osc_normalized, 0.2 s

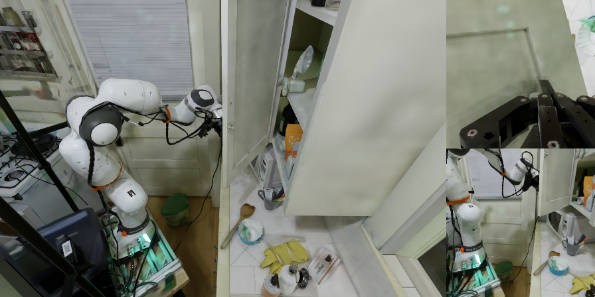R 451 -171 422, -6 -83 -56, 12 55 -83, 0. Camera -10 -688 1025, 46 62 -63, 80 -60 0

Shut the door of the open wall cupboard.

[0.057, -0.151, 0.000, -0.003, 0.004, 0.037, 1.00]
